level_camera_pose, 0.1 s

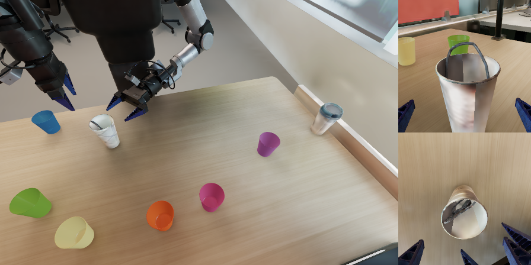R -391 395 453, -1 100 0, -34 0 94, 78. L -311 523 526, -54 4 -84, -84 0 54, 102. Camera 645, 2 77 64, 100 -2 0
R402599363499600500466500594078 L422631381446504416416500554102

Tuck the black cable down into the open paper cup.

R402598363499600500465500594080 L423630383446503416416500554103
